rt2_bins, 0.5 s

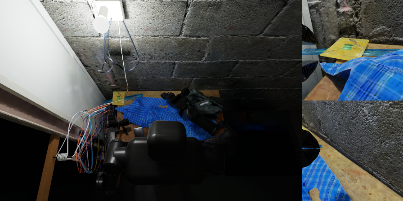R 478 -30 143, 56 48 -68, -52 -44 -73, 0. L 405 373 40, 89 16 -42, -42 -7 -91, 28. Camera -36 55 1306, 37 0 -93, -1 -100 -1

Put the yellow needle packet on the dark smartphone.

0 128 128 128 128 128 128 255 150 133 115 128 128 128 179
